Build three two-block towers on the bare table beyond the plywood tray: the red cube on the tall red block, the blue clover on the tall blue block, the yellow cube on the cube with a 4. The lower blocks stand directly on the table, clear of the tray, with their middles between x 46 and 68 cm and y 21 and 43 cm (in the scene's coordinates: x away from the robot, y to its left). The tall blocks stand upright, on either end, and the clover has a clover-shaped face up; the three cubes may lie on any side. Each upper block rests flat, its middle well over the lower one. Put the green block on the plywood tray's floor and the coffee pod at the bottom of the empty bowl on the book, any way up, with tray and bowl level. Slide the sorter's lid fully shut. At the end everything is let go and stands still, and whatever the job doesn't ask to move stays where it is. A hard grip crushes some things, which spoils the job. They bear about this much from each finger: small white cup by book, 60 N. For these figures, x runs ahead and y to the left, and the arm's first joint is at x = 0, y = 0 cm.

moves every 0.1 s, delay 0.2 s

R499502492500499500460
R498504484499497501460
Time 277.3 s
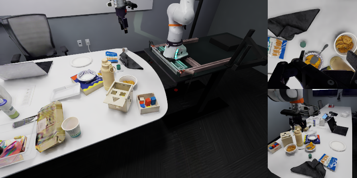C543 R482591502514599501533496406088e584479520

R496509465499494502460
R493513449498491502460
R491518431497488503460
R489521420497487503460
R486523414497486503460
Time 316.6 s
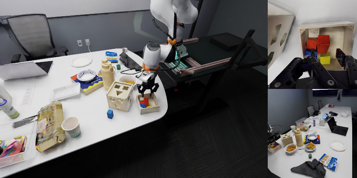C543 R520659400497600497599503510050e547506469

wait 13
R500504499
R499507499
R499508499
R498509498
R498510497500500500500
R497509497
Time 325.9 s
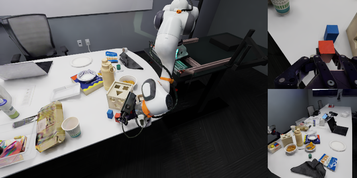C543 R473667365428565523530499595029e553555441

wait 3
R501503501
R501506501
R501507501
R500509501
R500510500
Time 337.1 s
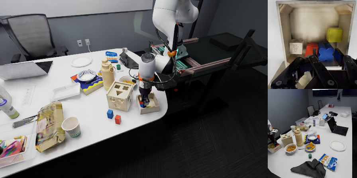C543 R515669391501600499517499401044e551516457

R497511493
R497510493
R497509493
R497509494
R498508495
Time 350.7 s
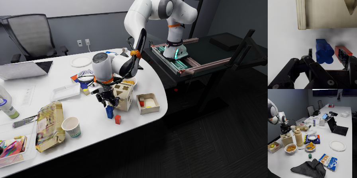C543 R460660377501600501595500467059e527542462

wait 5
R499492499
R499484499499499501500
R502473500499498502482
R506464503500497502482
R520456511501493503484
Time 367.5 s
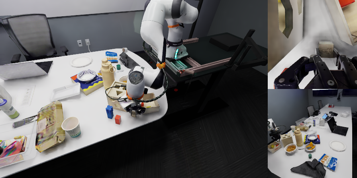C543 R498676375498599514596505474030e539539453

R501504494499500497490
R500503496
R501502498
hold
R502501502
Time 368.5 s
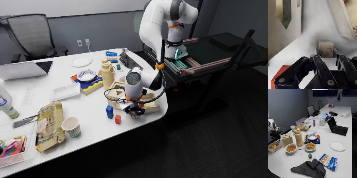C543 R498677372502599512597502474030e538542452

R501501502501500500520
R500500501500500500513
R499497499
R498495498
R498495498
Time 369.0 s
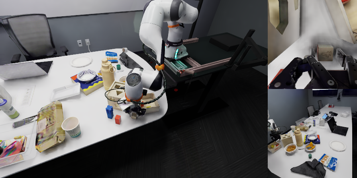C543 R499679373502599513597501474050e538543452

R498495498
R499496499
R500496500
R500497501
R500498501
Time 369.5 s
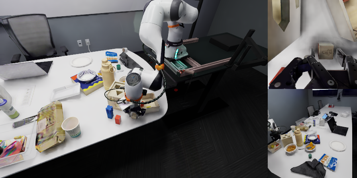C543 R498678373502599512597501474050e538542452

R501492502
R501485502500499501500
R502474502
R505465503499499502500
R513462501499510502500
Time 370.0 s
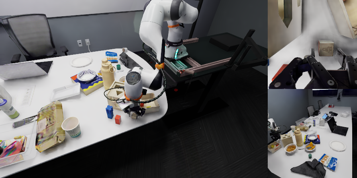C543 R498676372501599511597502474050e538541453

R521463500498521502500
R525468508497530503500
R526474517497534503500
R520481527496537504500
R515485534496538504500
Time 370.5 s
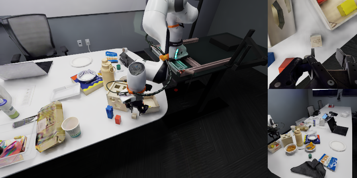C543 R502663369502600508590502457050e541531455

R511488539496539505500
R510489541496539505500
R511491541495539505500
R512493540495539504500
R512496541495536504500
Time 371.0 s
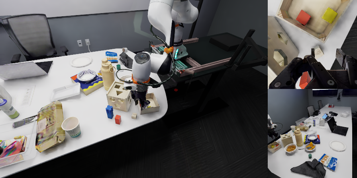C543 R506659378501600503561502421050e547519458

R512499541495533504500
R512503541496526503500
R513507540497521502500
R511507532498515502500
R508507525498511502500
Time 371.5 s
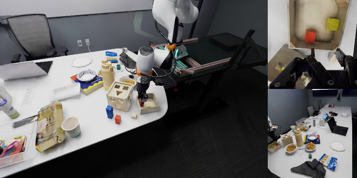C543 R510659391497600498525499403050e552511461

R506503515498507502500
R504500508499504502500
R503498504499503501500
R502498502
R502498502
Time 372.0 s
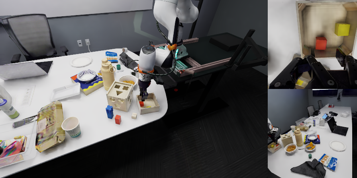C543 R512662398496600498515498401050e553509462

R502499502
R502499502
R501499502
hold
hold
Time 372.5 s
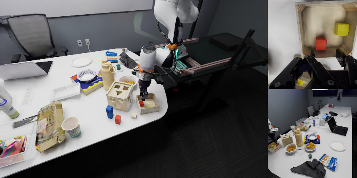C543 R512661398496600497514498401050e554508462

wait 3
R499504499500500499500
R498507499500502498500
R498508499
R497511499499503497500
R497513498499503497500
R498514498499503497500
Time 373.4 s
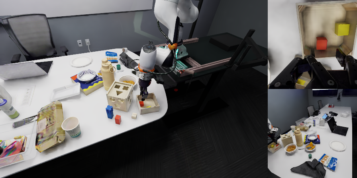C543 R512661399496600497512497401050e554508463

R498516496500502497500
R499517495
R499516493
R498517492
R498518491
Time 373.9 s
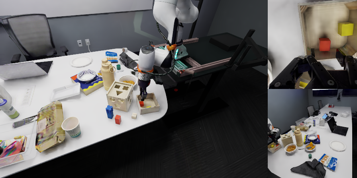C543 R512663400497600498510498400050e553509462

R497517491
R497518491500500498500
R497518491
R497517490
R497517491
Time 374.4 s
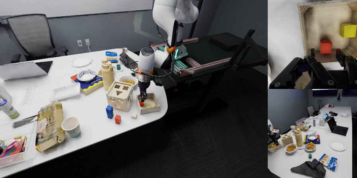C543 R512666401498600498510499400050e552511461

R497518491
R498517491500500498500
R498518491
R498518491
R498518491
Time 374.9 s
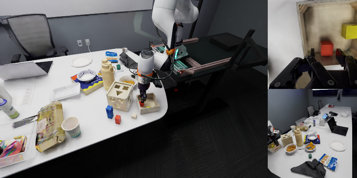C543 R512669401498600499510499400050e551513459

R498518491500500498500
R498519491
R498517491
R498517491
R498516491500500498500
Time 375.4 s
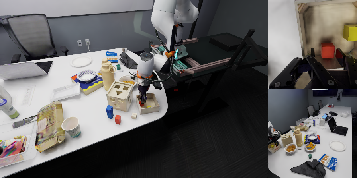C543 R512672400498600500510500400050e550516458

R498514491
R498512492
R498511492
R499510492
R499509492
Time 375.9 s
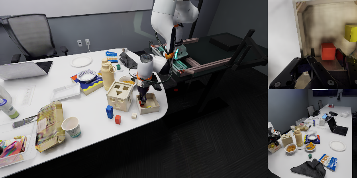C543 R512674400498600500510501400050e550517457

R499509493
R499509494
R499507497
R499504499
hold
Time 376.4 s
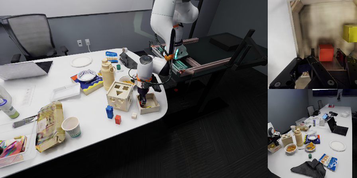C543 R512676399499600500509500400050e549519456

hold
R501498502
R501498502
R501498502
R501498502
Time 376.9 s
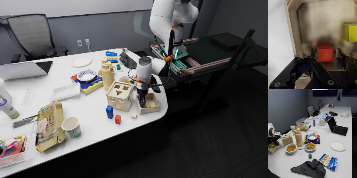C543 R511677398500600500509500400050e548520456

R501498502
R501498501
R501498501
R501498501
R500498501
R500498501
R500498501
R500498501
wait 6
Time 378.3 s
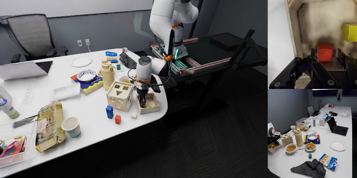C543 R511677398500600500510500400050e548520456

hold
hold
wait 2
R499500499500500500460
R499500499500500500460
R499500499500500500460
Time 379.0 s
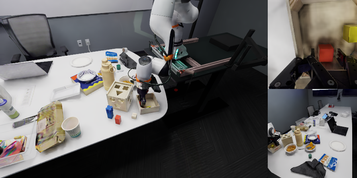C543 R511676399500600500510500400048e548520456

R500500499500500500464
R500501500500500500471
R500501500500500500472
R500501500500500500472
hold
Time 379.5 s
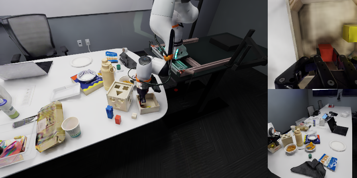C543 R511676398500600500510500400029e548519457

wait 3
R502493498
R505486497
R505474497499500501490
R506463498498500501490
R505456500497500502490
R505452503497501502490
R503456495498503501490
R501461486499505501490
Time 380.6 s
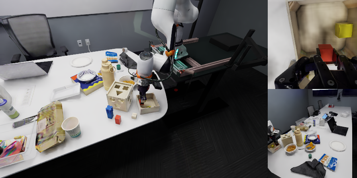C543 R511668396499600497510497401029e550514459

R494466466500509500490
R488469449501513500490
R473475433501516499490
R461481424502518499490
R443496429502518499490
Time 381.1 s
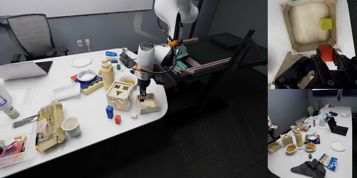C543 R510653388498600496503496400029e554509462

R430511437502518500490
R426525453502517500490
R426532466502516500490
R436532476502514500490
R444528482501512500490
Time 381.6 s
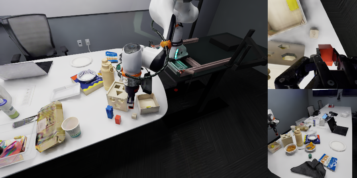C543 R491647369499600498483498402029e550520455

R459522485500510500490
R470517487500508500490
R481512488500506500490
R488508490500504501490
R492507491500503501490
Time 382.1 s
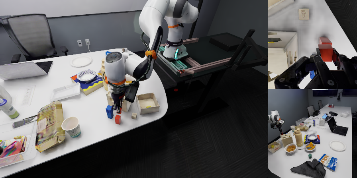C543 R475654367500600499472499404029e542535452

R494506494501503501490
R494506495501503501490
R494506495501503501490
R494505496
R495504497
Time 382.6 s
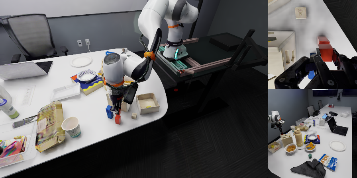C543 R474655366500600499471499404029e541538451

R496502498
R498500499
R499498500
R500498501
R500498502
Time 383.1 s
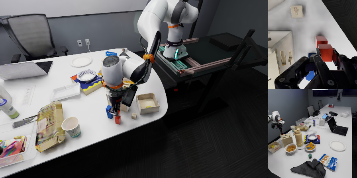C543 R473657364500600499469499405029e540541451

R501499502
R501499502
R501499502
R501499502
R501499502
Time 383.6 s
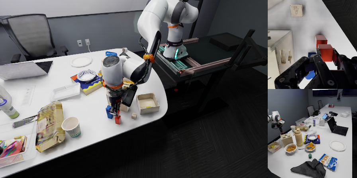C543 R472657364499600499469499405029e540541451

R501499502
R502499502
R502499502
R502499502
R501499502
R501499502
R501499501
R501498501
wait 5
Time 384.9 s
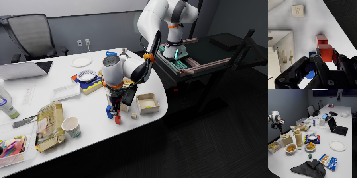C543 R473656365499600500469500405029e541541451

hold
R500504499
R500507499
R500509499
R499512498
R498510497
R498512496
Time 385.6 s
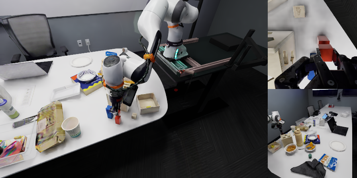C543 R473657366500600500469500405029e541540451

R497514495
R497513495
R497514494
R496515493498500500490
R495513492
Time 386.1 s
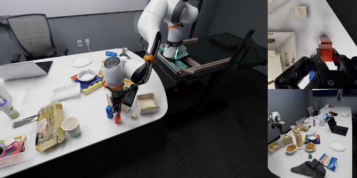C543 R474659367501600501469501405029e541541451

R495513492
R494513491
R494511490
R494510489
R493508489
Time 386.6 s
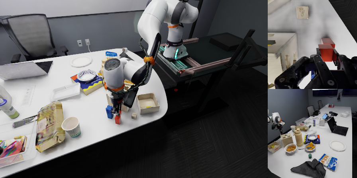C543 R474661368501600502469503405029e541542450

R493508489
R493507489
R493507489
R494507490
R495505491
R497502493
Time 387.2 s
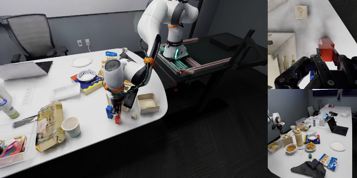C543 R474662367500600501469501405029e540543450

R499500496
hold
R502500500
R503500501
R503500501
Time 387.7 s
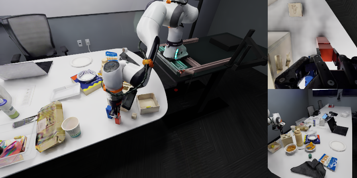C543 R472663365500600499469499405029e539546450

R503500501
R503500501
R503500501
R502500502
R502500502
R502500502
R502500502
R502500502
R502500502
R502500502
R501500502
R501500502501500500528
R501500502501500500528
R501500502501500500528
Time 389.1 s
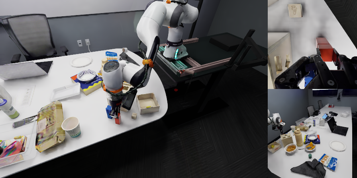C543 R472663364500600499469499405029e539546450

R500499501501500500520
R498497500500500501511
R497497499
R497497499
R497497499
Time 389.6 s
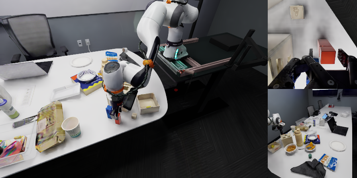C543 R474664365501600500469500405057e540546450

R497497499
R497497499
R497497499
R498498499
hold
R500492500
R500484500
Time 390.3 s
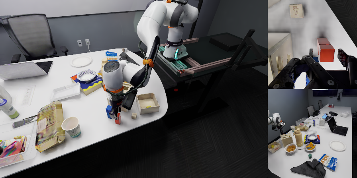C543 R473663365500600500469500405057e540545450

R501472501499502500494
R504463504499503500494
R518461512499511499494
R532462520500519498500
R553471529500529498500
